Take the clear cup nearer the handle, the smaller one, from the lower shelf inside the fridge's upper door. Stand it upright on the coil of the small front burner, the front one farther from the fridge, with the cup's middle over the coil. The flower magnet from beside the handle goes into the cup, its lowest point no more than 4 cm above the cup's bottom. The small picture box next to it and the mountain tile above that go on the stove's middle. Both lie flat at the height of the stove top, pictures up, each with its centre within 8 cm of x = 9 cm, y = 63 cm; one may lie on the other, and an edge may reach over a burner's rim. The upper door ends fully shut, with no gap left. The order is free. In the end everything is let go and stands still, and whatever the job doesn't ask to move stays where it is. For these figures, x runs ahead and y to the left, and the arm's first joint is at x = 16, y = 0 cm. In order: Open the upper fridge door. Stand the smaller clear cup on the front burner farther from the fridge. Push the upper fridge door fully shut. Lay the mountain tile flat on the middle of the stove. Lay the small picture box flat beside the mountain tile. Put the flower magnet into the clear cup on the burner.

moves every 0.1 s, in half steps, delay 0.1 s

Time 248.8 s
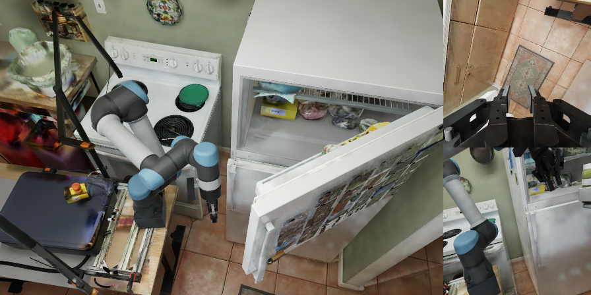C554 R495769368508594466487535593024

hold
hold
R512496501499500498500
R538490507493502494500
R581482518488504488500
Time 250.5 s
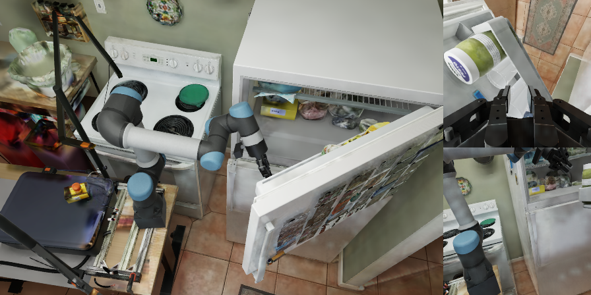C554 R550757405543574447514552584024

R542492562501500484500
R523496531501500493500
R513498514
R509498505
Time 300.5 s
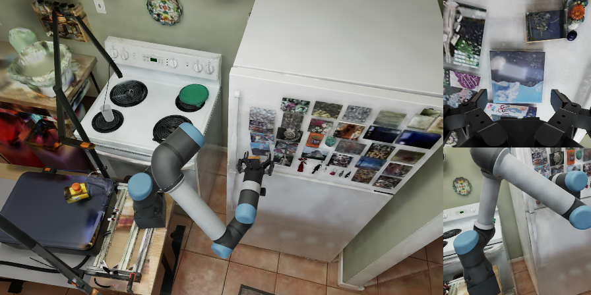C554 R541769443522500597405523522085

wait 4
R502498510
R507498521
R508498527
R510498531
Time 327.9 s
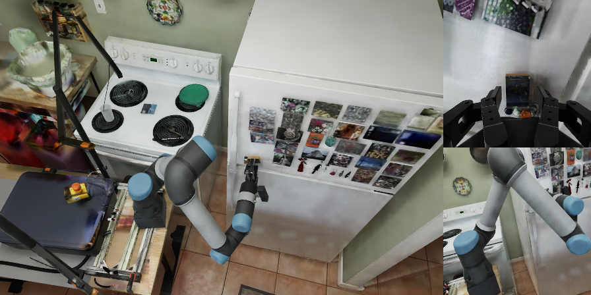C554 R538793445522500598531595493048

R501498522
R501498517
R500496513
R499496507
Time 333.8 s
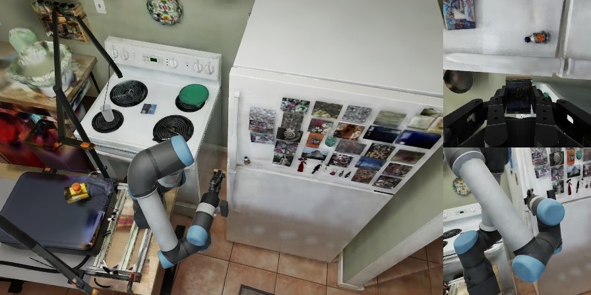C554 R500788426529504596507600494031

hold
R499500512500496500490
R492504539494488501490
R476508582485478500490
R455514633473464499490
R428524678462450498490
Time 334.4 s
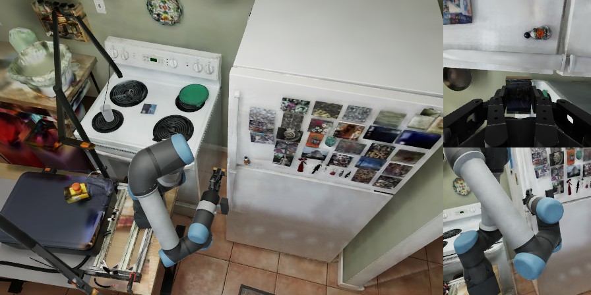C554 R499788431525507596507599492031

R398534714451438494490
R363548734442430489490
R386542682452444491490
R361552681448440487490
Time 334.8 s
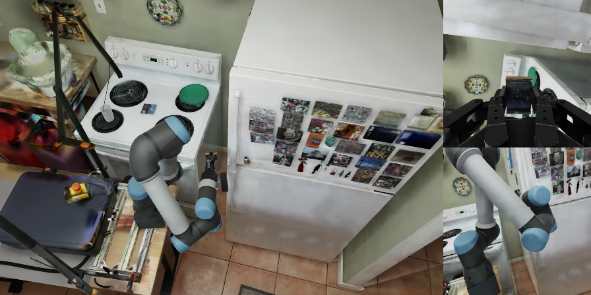C554 R488792455503524597512596475031

R341562672444438479490
R315576673437434472490
R349562631451448474490
R340570617449448466490
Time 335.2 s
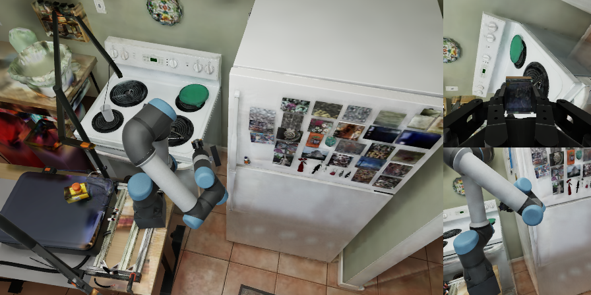C554 R470799476482547587527587459031

R338572598451448461490
R332576590452446452490
R334576579453448447490
R347568564461452443490
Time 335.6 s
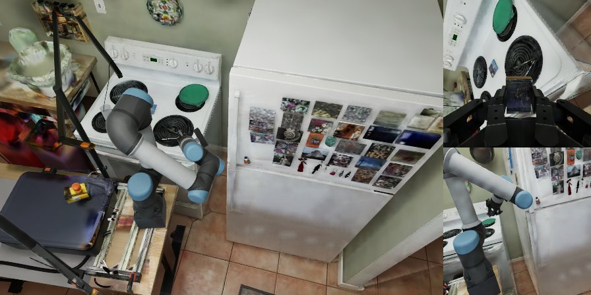C554 R451808489473567569550571450031

R364558549470458443490
R390546537478466448490
R413534527487472458490
R438522519492480468490
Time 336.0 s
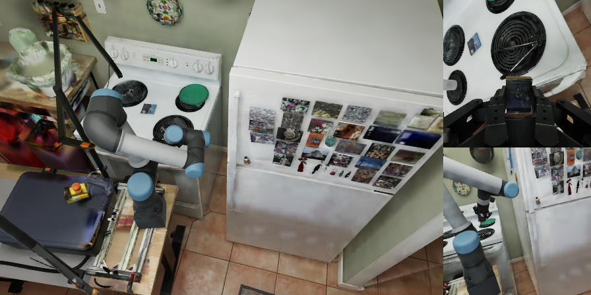C554 R434815496479582554573550453031

R461512511497488479490
R477506508499492487490
R486502504499496494490
R493502503
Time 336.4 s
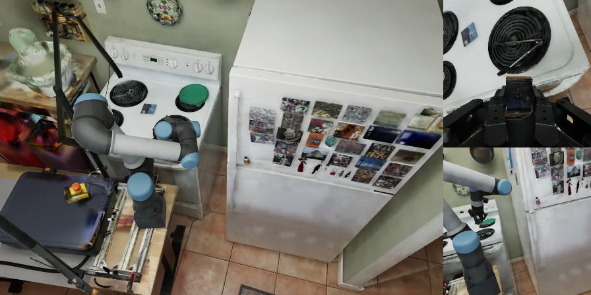C554 R428817498485585551580541456031

R496500502
hold
hold
hold
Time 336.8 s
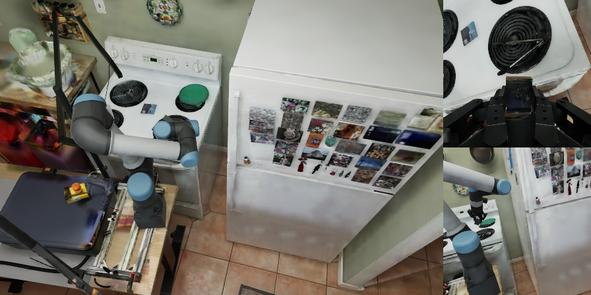C554 R428818498485585551581540457031

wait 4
R506498504496496502490
R513496509491492504490
R519494518485488505490
R526496532480482505490
R532500551474478505490
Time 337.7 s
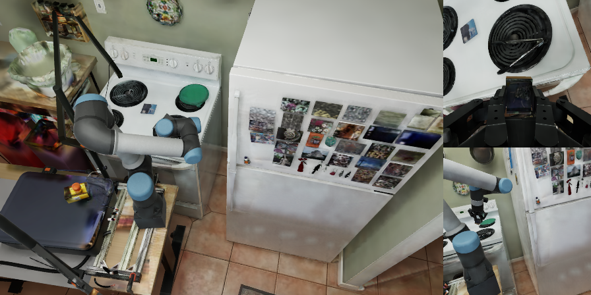C554 R429817499483586547582539458031

R534508575469474503490
R531520602465472501490
R523534632463470497490
R506550662464468493490
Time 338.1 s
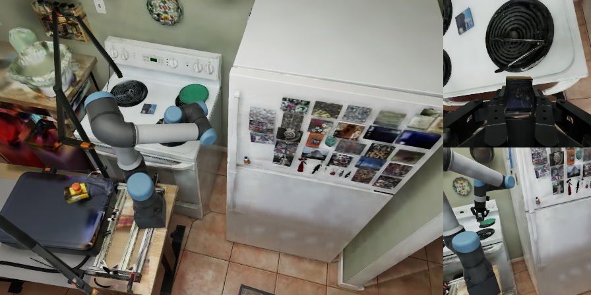C554 R433817506477591535585536462031

R481570689463466486490
R448588709465466481490
R414606720468468477490
R420586671476476482490
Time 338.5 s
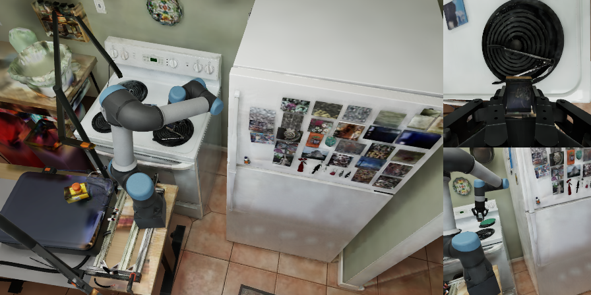C554 R433823524477595519591528468031

R393596670480478481490
R368606664484478479490
R340618664487476475490
R366596625491482480490
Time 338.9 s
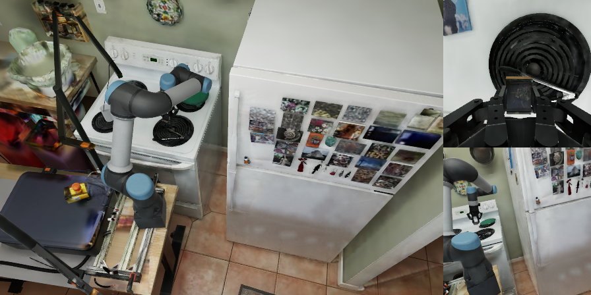C554 R420835549485599505596516477031

R354600613493482479490
R351598597493484481490
R349596587496484482490
R360588573497486484490
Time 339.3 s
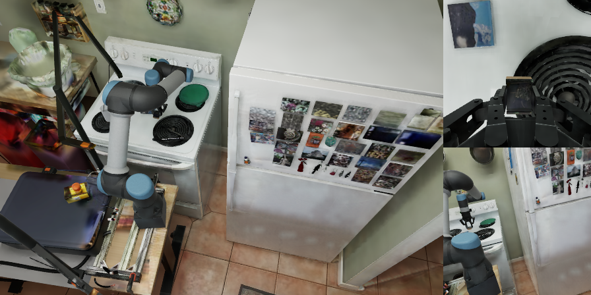C554 R403847564493600501599507484031

R389570551499490487490
R425548532498494492490
R456530518499496494490
R477518508
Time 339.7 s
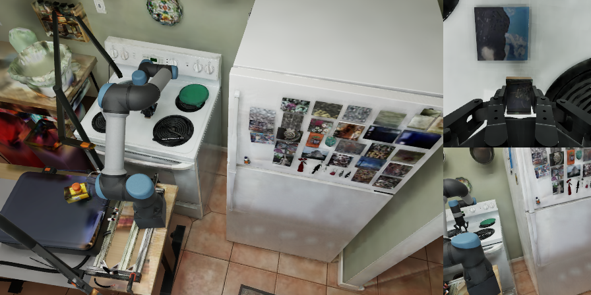C554 R389856571499600500599501489031

R488510503
R496506500
R498506501
R500504500
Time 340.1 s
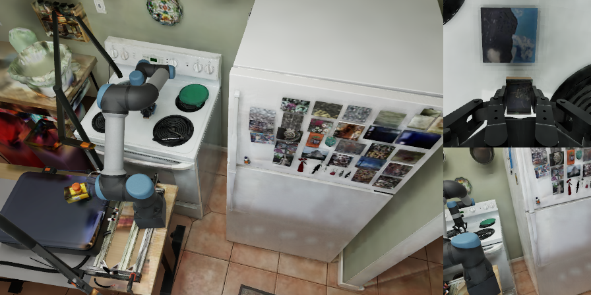C554 R387857572500600500599500490031

hold
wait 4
R500512500
R500522500
R500524500
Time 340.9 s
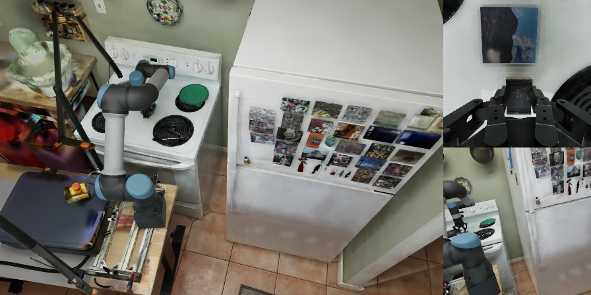C554 R387858572500600500599499490031

R499530498
R501532497
R501526497
R500524496
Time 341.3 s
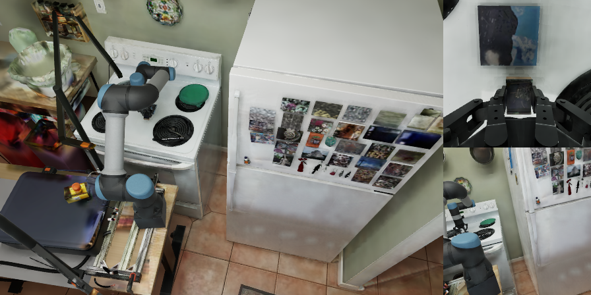C554 R387861572501600500599499490031

R500520496
R500518496
R501516497
R501512497
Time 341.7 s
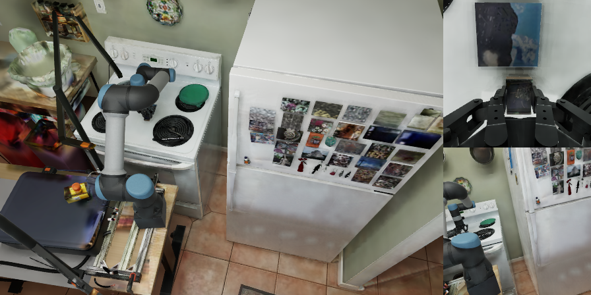C554 R387863572501600500599500490031

R501508497
R501504497498500501517
R500504496498500501517
R500502496498500501517
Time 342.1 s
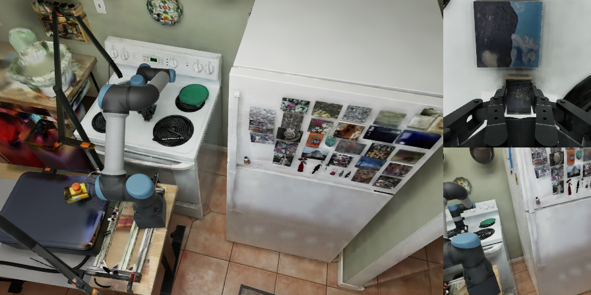C554 R387864572500600500599500490031

R501502497500500500517
R501498497500500500513
R500494500
R500484500
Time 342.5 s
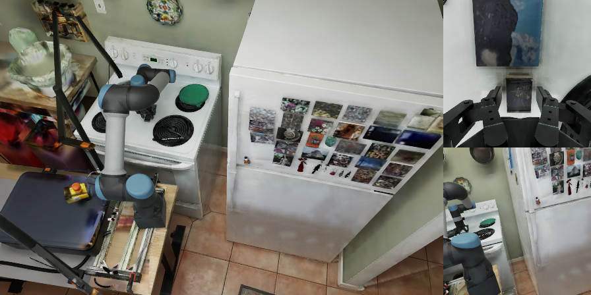C554 R387865572500600500599500490048

R501474502
R501462502
R499452503
R500448504503500501474
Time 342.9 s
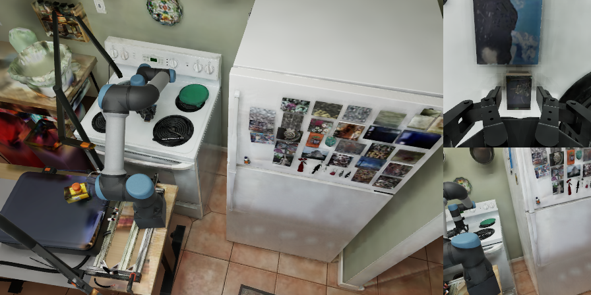C554 R387863571500600499599500490048

R500444504503500501474
R501454506503500501474
R501466506
R501476506502500499485
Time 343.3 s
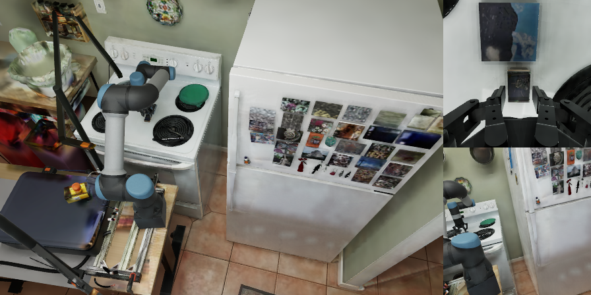C554 R387858571500600499599500490031

R501482506
R501486506
R501488506
R500490504
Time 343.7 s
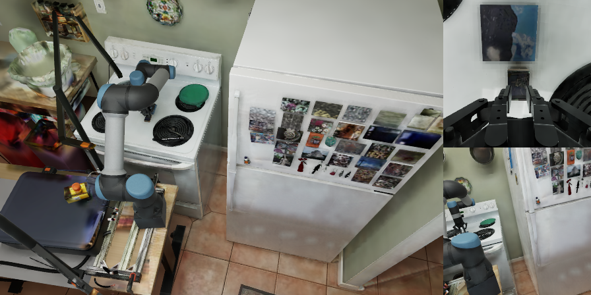C554 R387857571500600499599500490022

R500492504
R499496503
hold
hold
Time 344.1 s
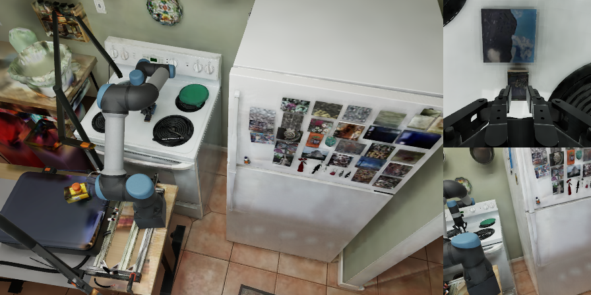C554 R387856572500600500599500490022

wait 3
R506498495501502502500
R529486487500508504500
R564466473501518506500
R605444452501528511500
R644422425500540515500
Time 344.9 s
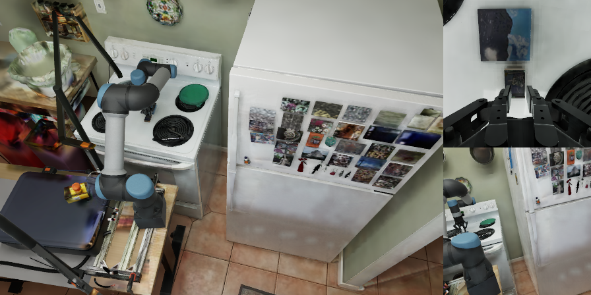C554 R390854570499600500599501487022

R673404397502550519500
R689390365505560524500
R648414386505548520500
R646410363506554522500
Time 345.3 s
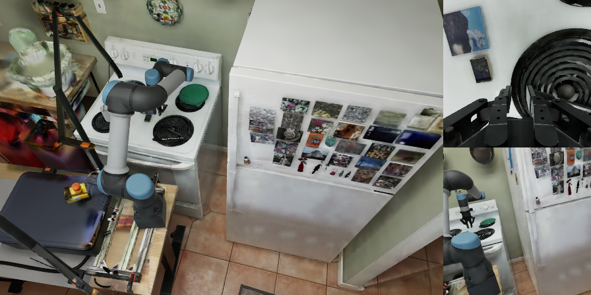C554 R409843560492600502595508469022

R637408338508560523500
R633404309512570525500
R599424342509558520500
R580428329512564521500
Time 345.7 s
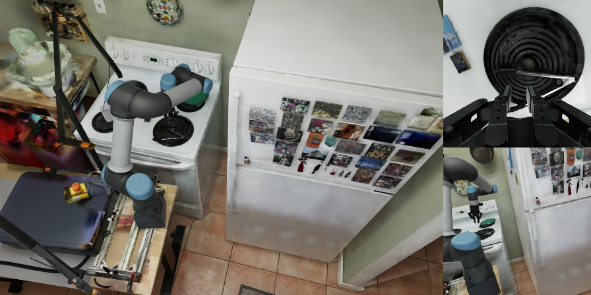C554 R426831542484598508583518447022

R558436324514568522500
R538440315519574522500
R517450316522580523500
R495464331525580521500
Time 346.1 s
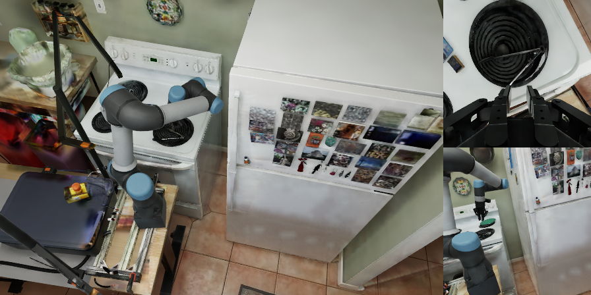C554 R435823521479596519563528428022

R475478355526578519500
R465492384525572515500
R459502411523566512500
R460510437519556509500
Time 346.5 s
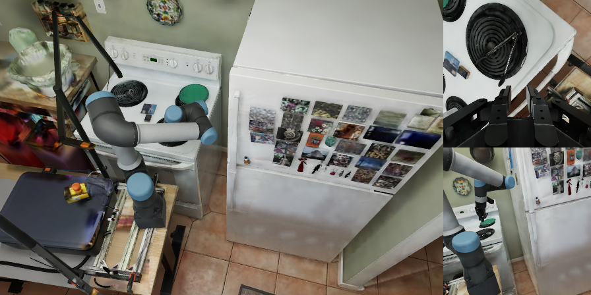C554 R433819502480591535535540415022

R466514459517546508500
R475514474513534505500
R484510485508522503500
R490508493505512502500
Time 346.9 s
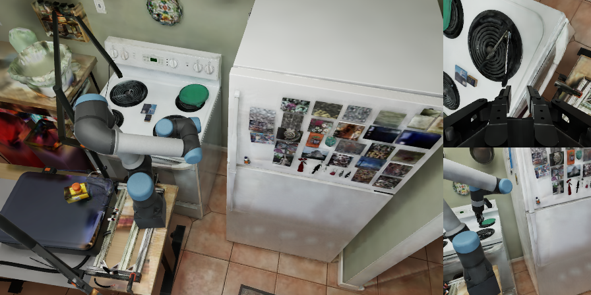C554 R429820496486588545516547413022

R496504495503506501500
R497504499
hold
hold
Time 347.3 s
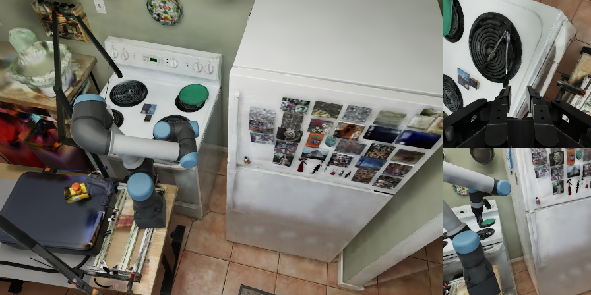C554 R428820495487587547513549414022

hold
R504498500501502502500
R519494498502510508500
R539486493502520519500
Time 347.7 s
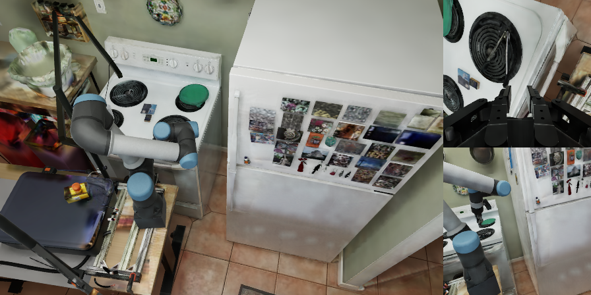C554 R428821495487587548512549414022

R563474489506534532500
R593462482510550546500
R625448471517564556500
R655436455524576566500
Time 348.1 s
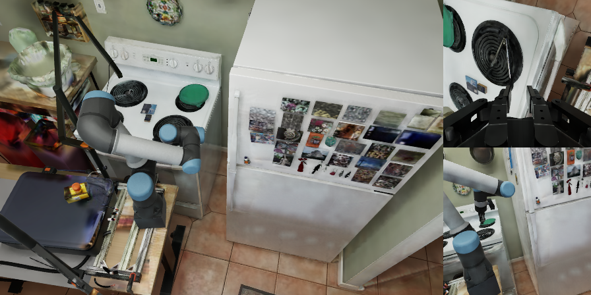C554 R435818494483584551495551414022

R683426434533586571500
R707418405540594574500
R724414373549602572500
R676432390538580555500
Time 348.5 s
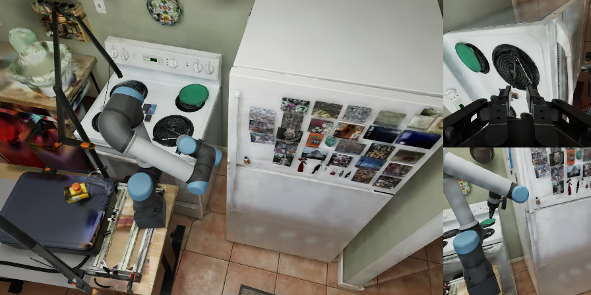C554 R452811489481574564458553426022

R680432365544582552500
R677434335548584551500
R640448363537566538500
R642448334542570538500
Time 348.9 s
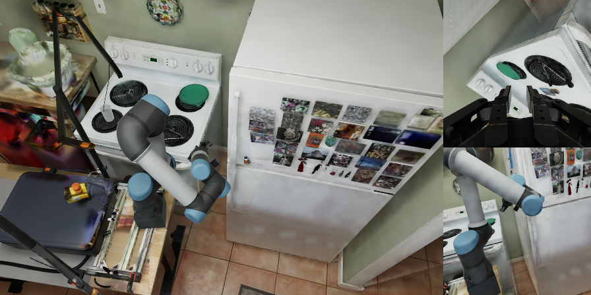C554 R477802472494555584421548462022

R634452313545572536500
R629454291549574535500
R614460287547572531500
R591468304542562525500
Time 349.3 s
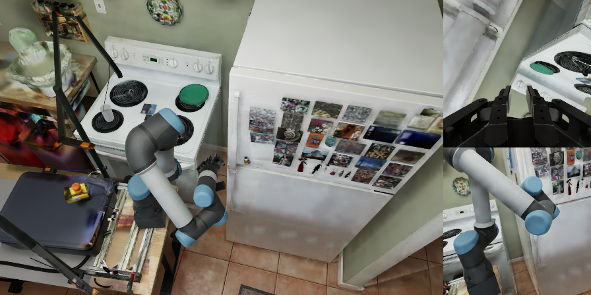C554 R494796452513539591408539497022

R563478346531546519500
R540486396521530512500
R522492437512518508500
R511496466506508504500
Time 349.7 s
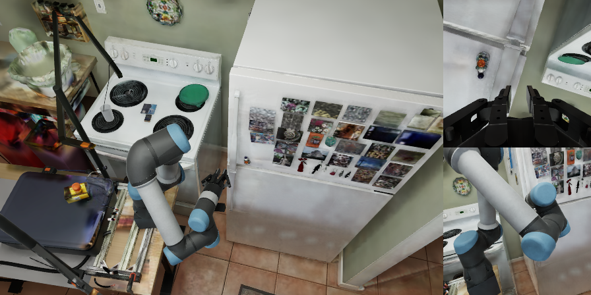C554 R503793432530528591407530522022

R506498484
R505500491
R504500494
R503500497
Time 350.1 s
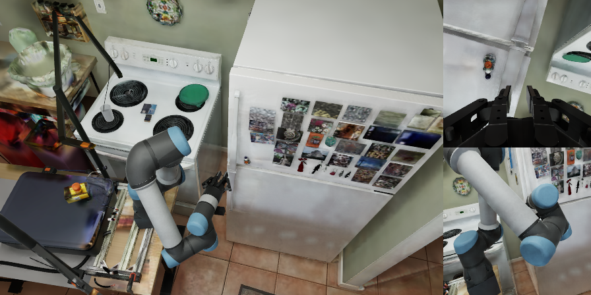C554 R503792429532526591407528525022

hold
hold
hold
hold
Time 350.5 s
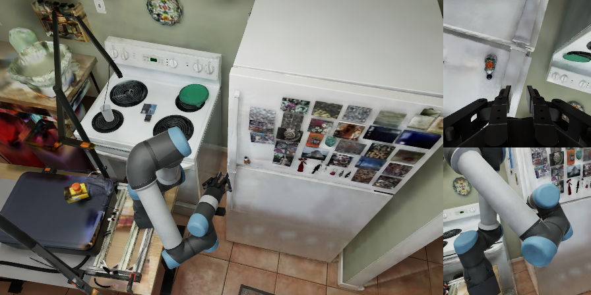C554 R504792429532526591407528525022

hold
R528500513503498501500
R593500545509494505500
R656502587514490507500
R672502606517490508500
R639502592514492507500
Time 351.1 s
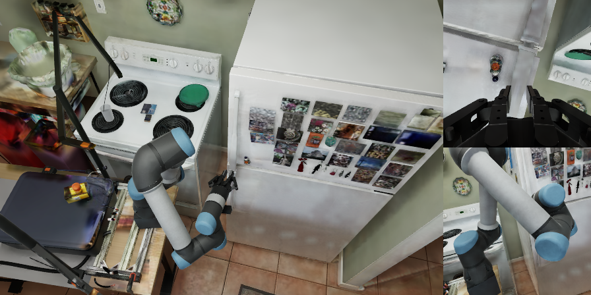C554 R513792433530524592406526523022

R593502568509494505500
R551502540505498502500
R524502520
R511500510
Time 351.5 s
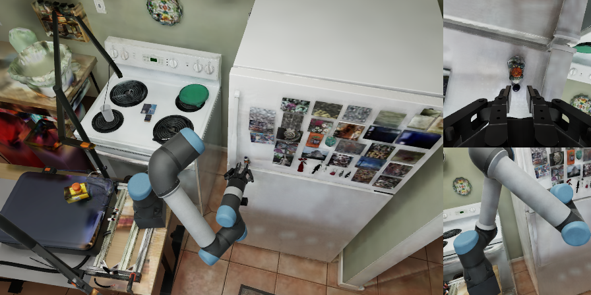C554 R526793442527521594405523522022

R506500504
hold
hold
hold
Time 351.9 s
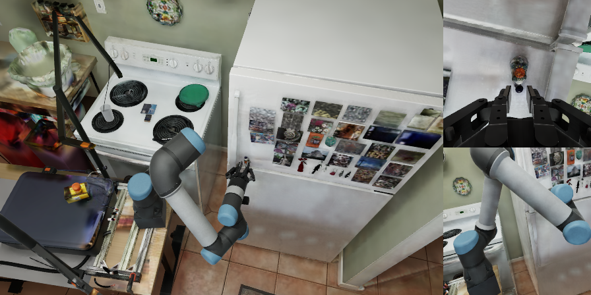C554 R527793443527520594405523522022

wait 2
R501500511498500496500
R503500521499500494500
R502500523498500492500
R505500531499500494500
R504500533
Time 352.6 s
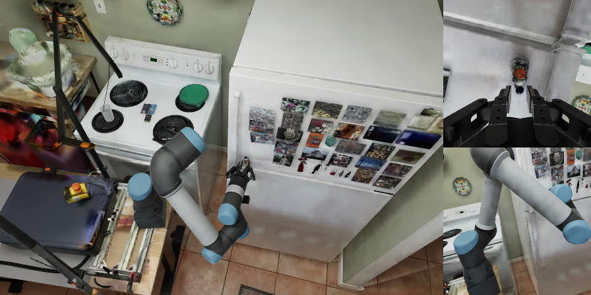C554 R528793444527520594406525522022

R504498527
R504498527
R503498525
R501498522
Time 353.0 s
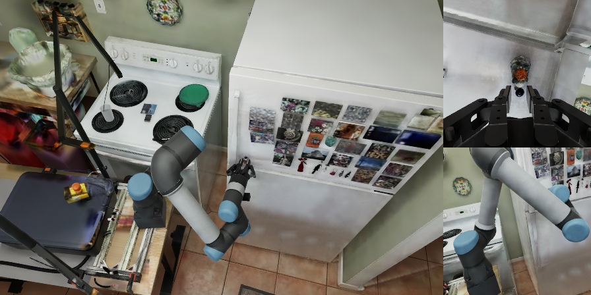C554 R529793448528520594406526522022

R501498517
R500498513
R500496509
R499496507500498500478
